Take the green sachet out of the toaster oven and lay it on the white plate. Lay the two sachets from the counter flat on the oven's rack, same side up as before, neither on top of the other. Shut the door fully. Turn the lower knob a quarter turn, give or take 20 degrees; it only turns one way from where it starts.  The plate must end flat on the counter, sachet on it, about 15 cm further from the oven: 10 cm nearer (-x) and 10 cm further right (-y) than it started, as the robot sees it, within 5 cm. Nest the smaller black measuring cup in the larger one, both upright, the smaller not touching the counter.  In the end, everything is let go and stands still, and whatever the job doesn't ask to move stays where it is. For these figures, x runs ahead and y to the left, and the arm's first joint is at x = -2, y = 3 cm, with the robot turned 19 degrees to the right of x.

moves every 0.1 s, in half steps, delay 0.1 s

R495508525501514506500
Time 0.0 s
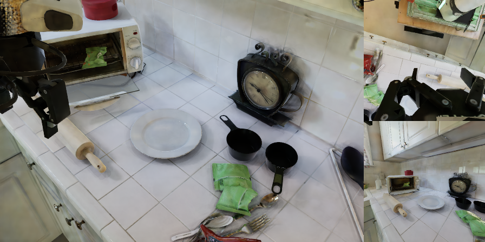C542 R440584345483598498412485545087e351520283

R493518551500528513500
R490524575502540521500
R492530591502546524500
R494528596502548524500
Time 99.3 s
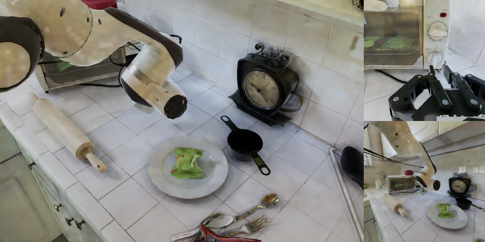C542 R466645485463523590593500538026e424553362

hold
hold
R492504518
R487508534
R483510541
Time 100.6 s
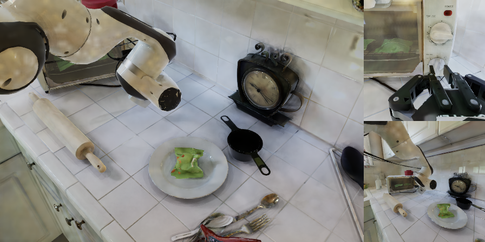C542 R462646494463524590593501537026e423557367

R496512522
R498510517
R499510512
R499510507
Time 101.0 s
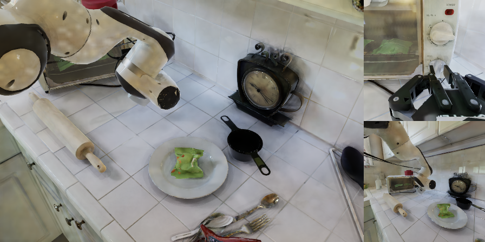C542 R461647497463524590593501537026e423558368

R499508507
R498508505
R498506505
R499504503
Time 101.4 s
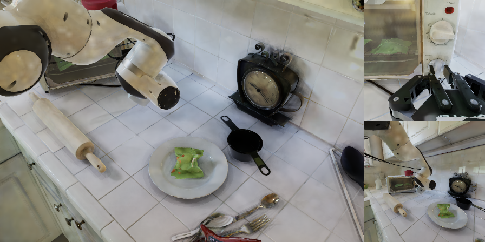C542 R461648497463524590593501537026e423559368

hold
hold
R503500496
hold
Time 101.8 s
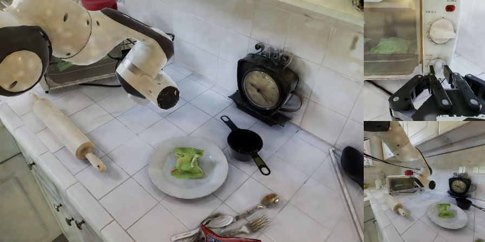C542 R461648498464524590593501537026e423560369

hold
hold
R497498499
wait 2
R497498499501500502487
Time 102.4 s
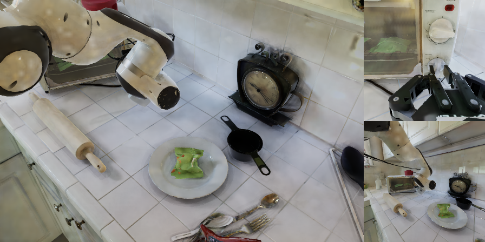C542 R461648498464524590593501537026e423560369

R499498498501500502487
R499498498500500500489
R505498502
R505498502
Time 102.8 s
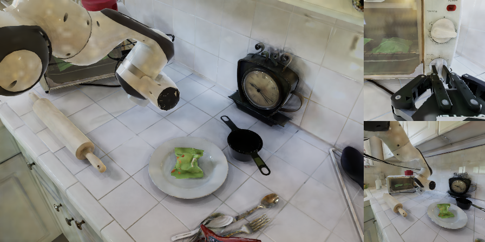C542 R460648497463524590593502538016e423559369

R505498502
R505498502
R505498502
R505498502
R505498502
R505498502495506512490
R505498502487510527490
R505498502479516550490
R505498502472520567490
R505498502468522576500
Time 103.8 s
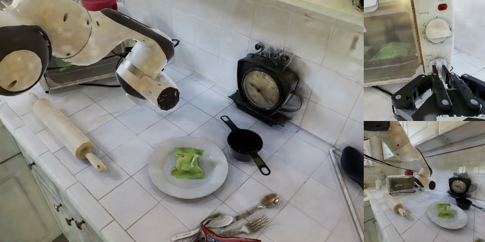C542 R460648497463524590593518533015e423559369

R505498502466524581500
R505498502465524582500
R506498503465524584490
R506498503465524584490
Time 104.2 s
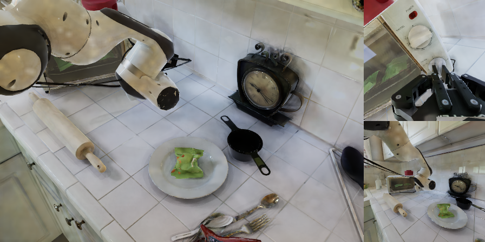C542 R460648497463524590580557517015e423559368

R507498505465524584490
R507500505465524584490
R507500505465524584490
R507500505465524584490
